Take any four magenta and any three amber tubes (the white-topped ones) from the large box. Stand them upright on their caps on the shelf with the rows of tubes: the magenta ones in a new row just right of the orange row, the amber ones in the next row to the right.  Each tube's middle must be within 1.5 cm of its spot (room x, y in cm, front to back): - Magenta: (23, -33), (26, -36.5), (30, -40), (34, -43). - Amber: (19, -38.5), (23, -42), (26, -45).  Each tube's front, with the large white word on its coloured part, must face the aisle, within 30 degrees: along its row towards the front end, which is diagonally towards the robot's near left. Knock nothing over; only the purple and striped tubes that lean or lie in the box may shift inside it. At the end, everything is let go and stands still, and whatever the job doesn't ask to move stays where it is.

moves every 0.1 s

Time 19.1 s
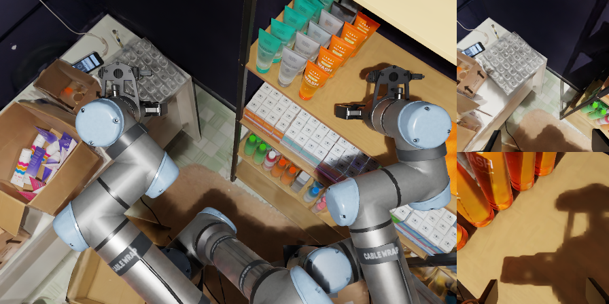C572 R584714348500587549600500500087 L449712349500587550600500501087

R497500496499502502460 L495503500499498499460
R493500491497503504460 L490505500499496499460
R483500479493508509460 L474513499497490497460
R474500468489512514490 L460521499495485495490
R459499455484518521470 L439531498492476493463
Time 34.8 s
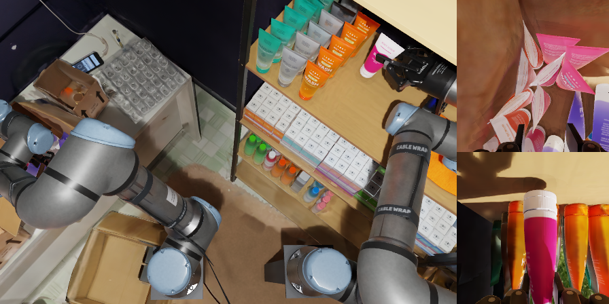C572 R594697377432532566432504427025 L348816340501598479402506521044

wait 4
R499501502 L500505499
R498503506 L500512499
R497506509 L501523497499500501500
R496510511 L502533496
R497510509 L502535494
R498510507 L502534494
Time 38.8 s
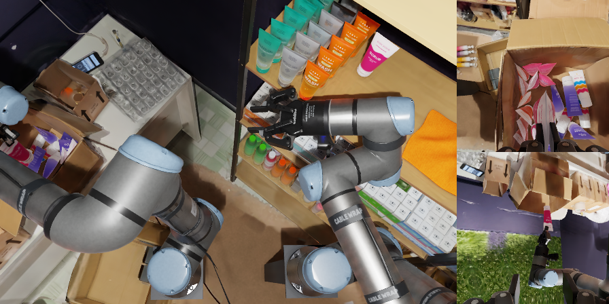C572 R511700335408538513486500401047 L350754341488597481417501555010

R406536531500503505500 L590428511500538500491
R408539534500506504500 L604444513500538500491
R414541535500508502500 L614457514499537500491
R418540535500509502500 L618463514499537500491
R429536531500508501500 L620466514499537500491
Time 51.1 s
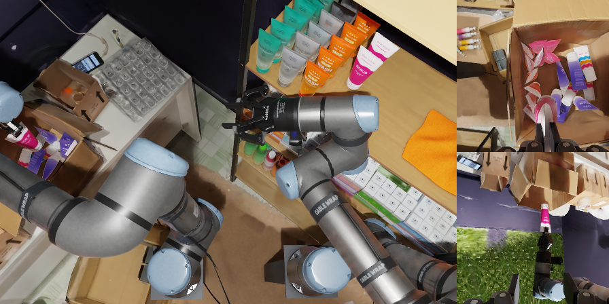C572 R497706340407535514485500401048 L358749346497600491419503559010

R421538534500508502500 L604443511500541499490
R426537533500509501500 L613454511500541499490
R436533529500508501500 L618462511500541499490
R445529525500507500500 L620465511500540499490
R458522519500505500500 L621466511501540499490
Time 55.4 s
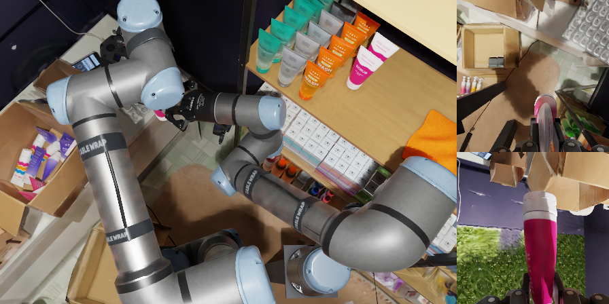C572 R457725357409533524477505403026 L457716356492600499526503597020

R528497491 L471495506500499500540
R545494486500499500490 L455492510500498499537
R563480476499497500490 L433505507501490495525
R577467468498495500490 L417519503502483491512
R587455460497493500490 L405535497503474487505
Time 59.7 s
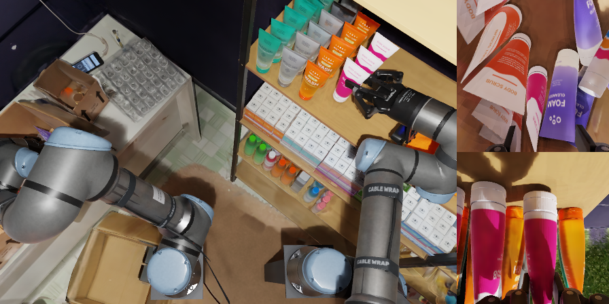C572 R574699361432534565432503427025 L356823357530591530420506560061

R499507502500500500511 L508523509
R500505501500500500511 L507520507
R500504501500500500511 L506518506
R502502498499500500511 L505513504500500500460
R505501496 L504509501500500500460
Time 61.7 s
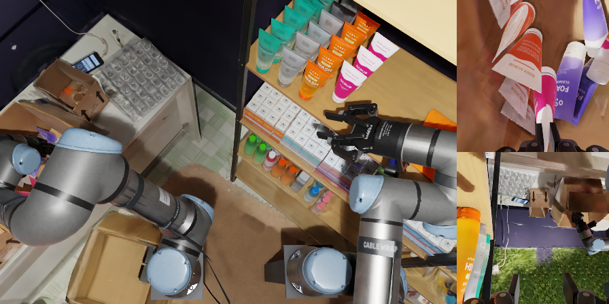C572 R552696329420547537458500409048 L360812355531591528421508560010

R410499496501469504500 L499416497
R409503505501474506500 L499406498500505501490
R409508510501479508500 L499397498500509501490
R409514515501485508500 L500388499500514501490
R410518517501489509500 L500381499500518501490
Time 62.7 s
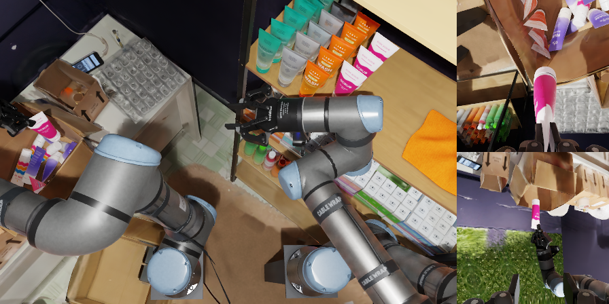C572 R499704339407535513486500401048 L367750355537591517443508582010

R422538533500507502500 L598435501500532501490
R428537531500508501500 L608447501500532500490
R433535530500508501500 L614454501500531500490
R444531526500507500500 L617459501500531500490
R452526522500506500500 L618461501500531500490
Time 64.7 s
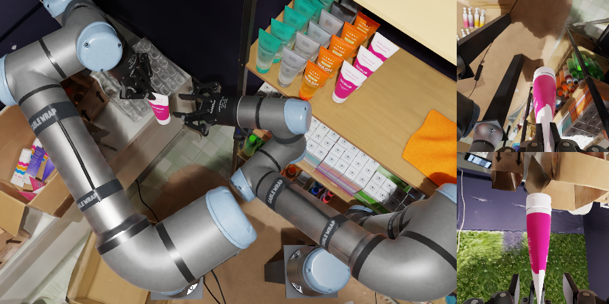C572 R470720353409534524474500403048 L456716356537591483525508596010

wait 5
R497501501
R493503502499499500500
R483507505
R473511508498499501500
R467514509
R463515510
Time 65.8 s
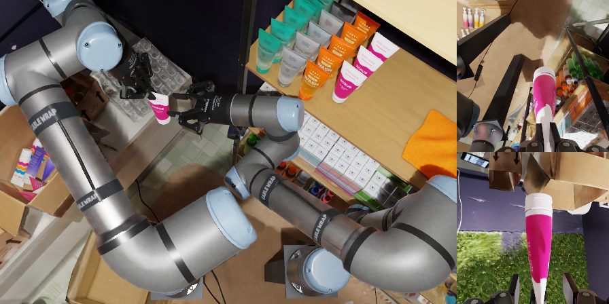C572 R465722354409534523475499403048 L456715356537592483525508596010

R467513509
R471511507
R479508505499500500460
R485506503499500500460
R491504502500500500460
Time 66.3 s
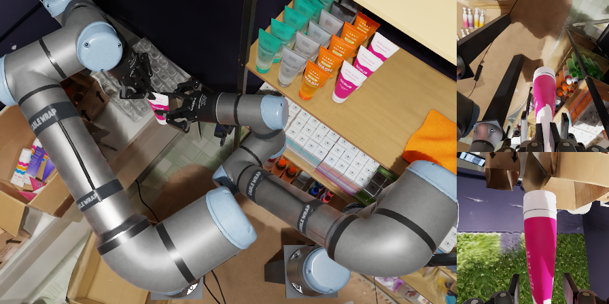C572 R458725356409534523475498403048 L456715356537592483525508596010

R495502501
R497501501500500500462
R498501500500500500474
R498501500500500500474 L500500500500500500514
R498501500500500500474 L500500500500500500513
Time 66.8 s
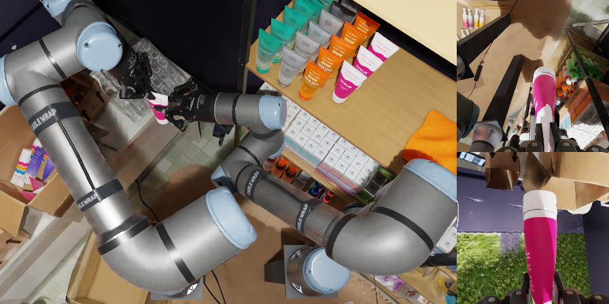C572 R457725356409534523475498403025 L456715356536592483525508596010

R504501499 L495499501500500500540
R510501497 L490497502500500500540
R527498492 L474495506500500500540
R543495487500499500490 L459492509500500501540
R562481478500497500490 L439503506496495502533
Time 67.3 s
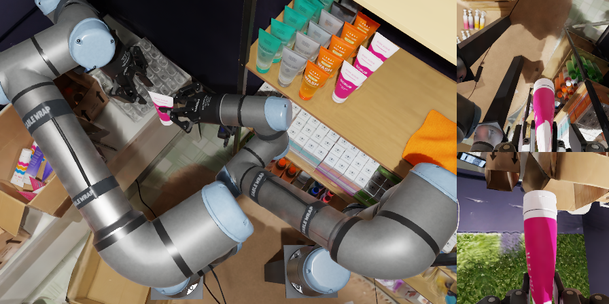C572 R462725355409534522475498403025 L451715357536592483525508597053

R575469470500494500490 L422514503493491504520
R585457463501492500490 L410529496489486505513
R591449458501491500490 L402540491487482506507
R596445455501491500490 L398548488485479507500
R599444454501491500490 L396552486484478508500
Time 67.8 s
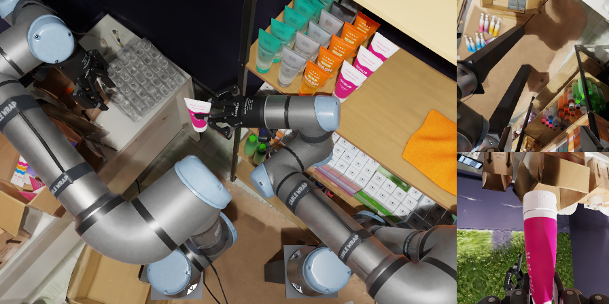C572 R487712345407535516483499401025 L425723357534591478510519598069

R603448458501494500490 L395556484483477508500
R607451461501497500490 L395557484483477508500
R611457468501501501490 L394557483483477508500
R614463473501505501490 L394557483483477509500
R617472486501515501490 L394556484483477509500
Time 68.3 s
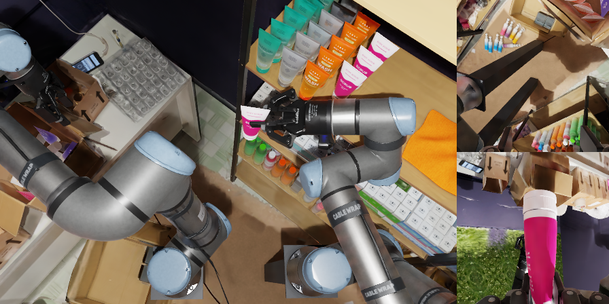C572 R519699335407535514485500401025 L394740352533590470485536592069

R619480496501524501490 L394557484483476509500
R614489514501535500490 L396558484484477509500
R609496527502542500490 L397560483484477508500
R594501538503542498490 L405567483485479508500
R580505545504541497490 L413574483486480507500
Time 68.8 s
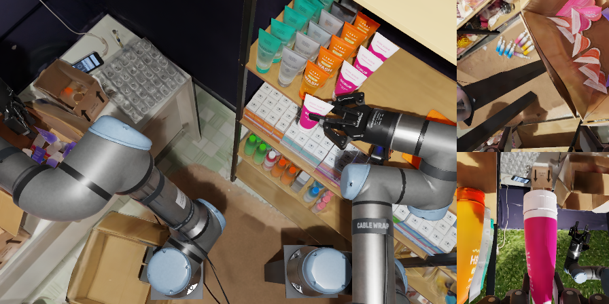C572 R552696340418535545453502412025 L363758348533587463461548578069

R560504540504532497490 L430584484488484506500
R544504534503525497490 L445591485491487505500
R528503523502516498490 L464596486493491503500
R517502514501510499490 L480599487496494502500
R509502508501505500490 L492600488497496501500
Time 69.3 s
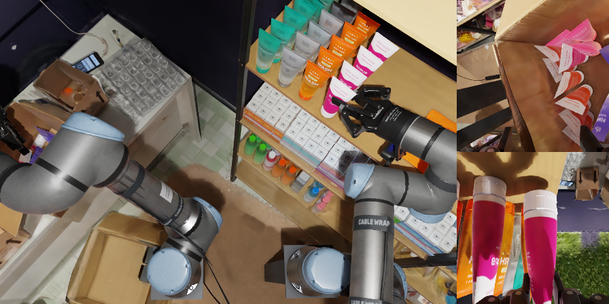C572 R565696349432536564433506426025 L348784344534585459449553568069

R504501504 L500600489
R502501502 L504593490
L506585491
L505568492
L504552494
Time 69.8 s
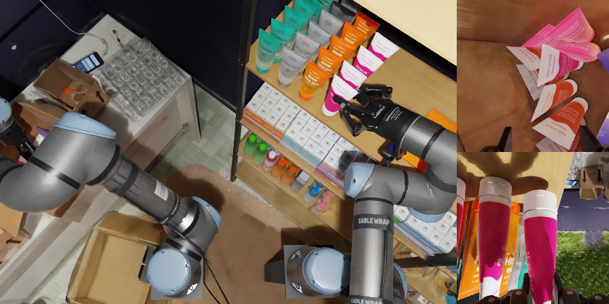C572 R566697350433535565432506427025 L348811341535584459448554566069

L503534496
L501520497
L501511498
L500506499
L500503499
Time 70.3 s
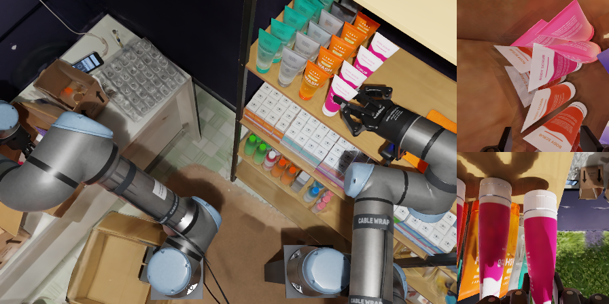C572 R566697350433535565432506427025 L349817340535584459448554566069

L500502500
hold
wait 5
R499502502 L503505498501502500500
R498504505500500499490 L506511496501504499500
R498507507 L511520493502506499500
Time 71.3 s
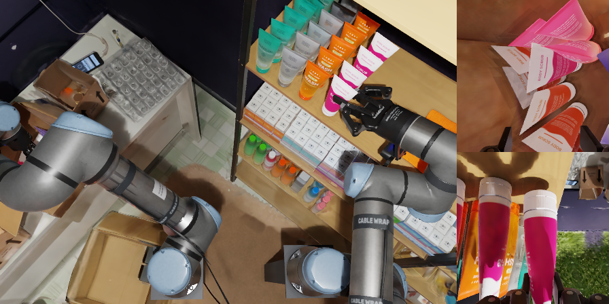C572 R565697350433535565432506427025 L350819339534584459449554567069

R498510508499500498490 L515527490502507499500
R498511506 L515528489502506499500
R499511505 L514527489502504500500
R499509503499500499514 L511523489
R500507502500500500511 L509520490
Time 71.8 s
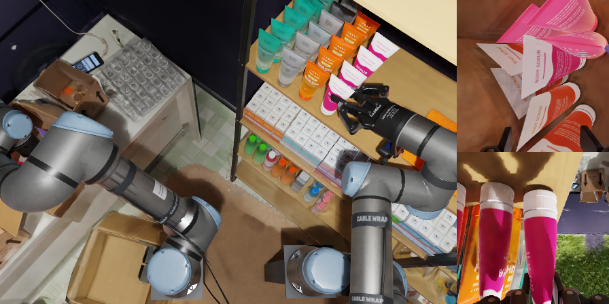C572 R565699351434536565432507427025 L354827336533585459453553571069

R500505501500500500511 L505514493503501501460
R500503501500500500511 L502508495505500502460
R502502498500500500511 L498504498511500504460
R504501496 L495501500516499507490
R510499490 L493500501520499509460
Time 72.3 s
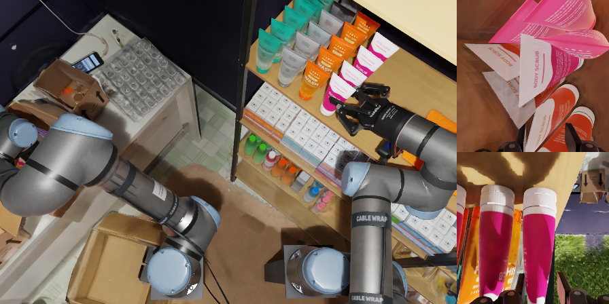C572 R565700351433536565432507427036 L354830335530589465452546574036

R515497485 L492499502522498510460
R521495479 L493498502520498509471
R524493475 L494498502517499507471
R521491470499499500500 L495498501512499505482
R517490466498497499500 L497498501508500503489
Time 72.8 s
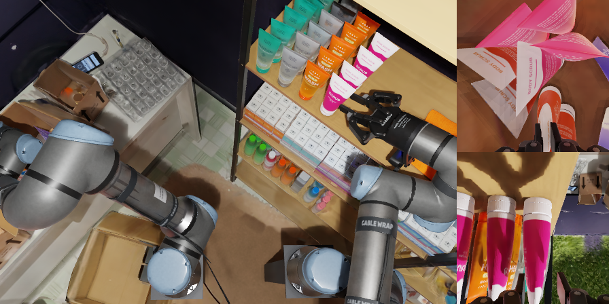C572 R571699345433537565432507427036 L352830335524596483447527581011

R497491461495492497511 L497492502504500502489
R478492458492488496511 L497487503502500501489
R458492457490482495511 L496476506
R442493456489478494512 L495467509
R431493464491473496505 L494455511
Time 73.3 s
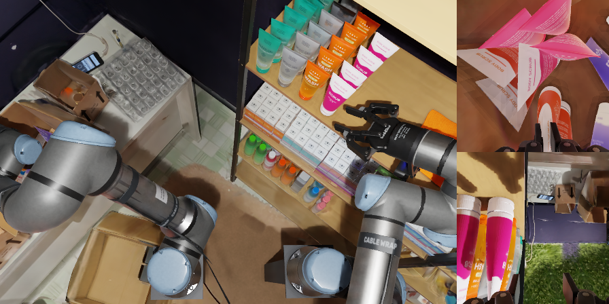C572 R563697333427544552443503418047 L351826336523596485447525581011

R423493471494469497500 L495447512
R419495483497468500500 L496436509
R416496492499467502500 L498428507
R415500501500471505500 L499421505
R415504507501475506500 L501416503
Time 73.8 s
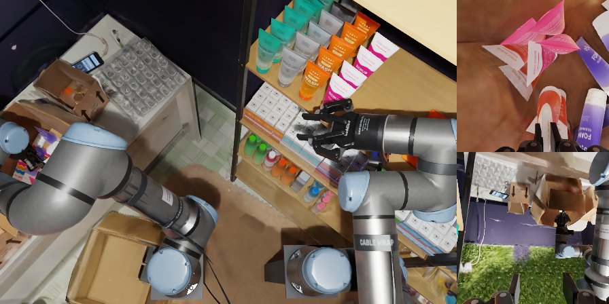C572 R539695329414546525472500404047 L350808339523596485447525581011

R415508511501482508500 L501406502501503501490
R416514514501486508500 L501398501502506501490
R417517516501491508500 L501389501502510502490
R418520518501494508500 L501382500503513502490
R419524521501497507500 L508379501503516503490
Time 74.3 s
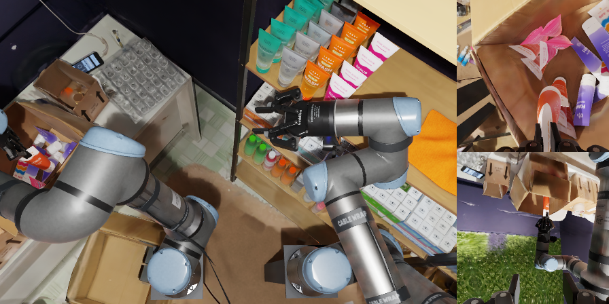C572 R515699334409538513486500401047 L350778339521597485453523585011

R421527523501500506500 L514378502503517503490
R423531526500503504500 L537390505503519503490
R425533529500505503500 L558401508503520503490
R428535530500507502500 L581422511503520503490
R430536531500508501500 L597438513503520503490
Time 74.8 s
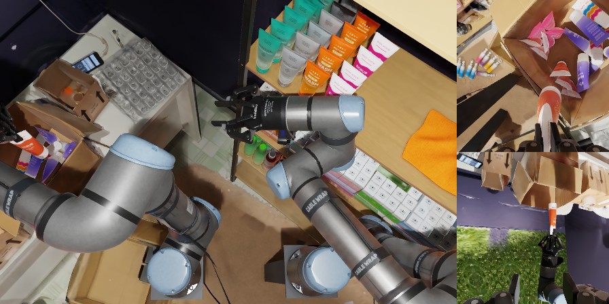C572 R492708342407535515484500401047 L362746341515598485470519593011

R436534529500508501500 L608452514503520503490
R441532527499507500500 L614461515503520502490
R450527523499506500500 L617465515503520502490
R458523520499505500500 L618467515504520502490
R468516515500504500500 L619468515504520502490
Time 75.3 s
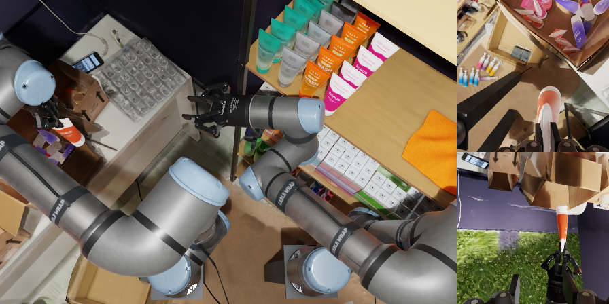C572 R475717350409535522477500403047 L396734346509598486489515598011

R477512511500503500500 L619468515504520502490
R485508507 L619468515503520502490
R491505505 L619468515503519502490
R495502503 L618468515503519502490
R497501502 L616469514503519502490
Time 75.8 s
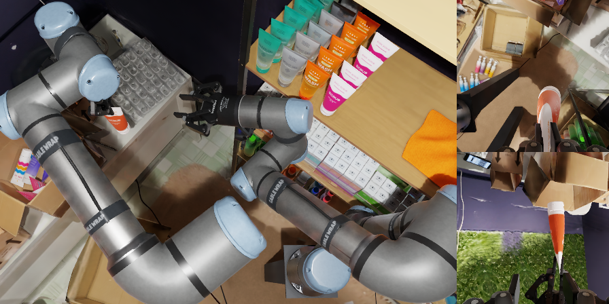C572 R471719352409535524475500403047 L431725351505599487509512599011

L604471513503517502490
L593473511503515502490
L572479508503512502490
L555484506502509501490
L535489503501506501490
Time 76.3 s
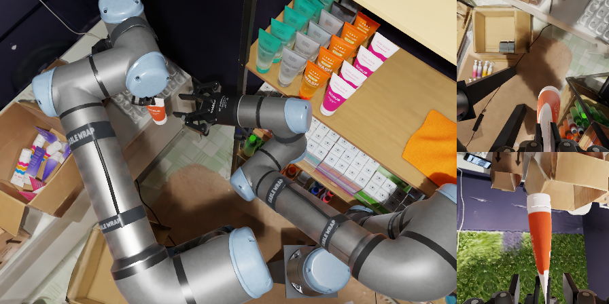C572 R470720353409535524475500403047 L456718354501599489524510597011

L521493502501503501490
L512496501
L506498500
L503498500
L501498500
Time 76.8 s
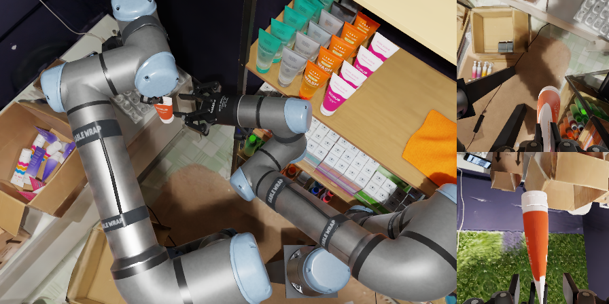C572 R470719353409535524475500403047 L460717355500599490525510596011

hold
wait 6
R495503502502499498500
R489506504503498497500
R477511507504498496500
R466515510504498496500
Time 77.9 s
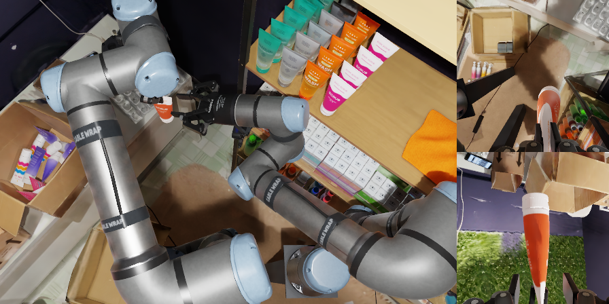C572 R468721353410536523476502403047 L460716355500600490525509596011

R464516510503499497500
R465515510502499498500
R474511507501500499460
R482508505501500499460
R489505503501500500460
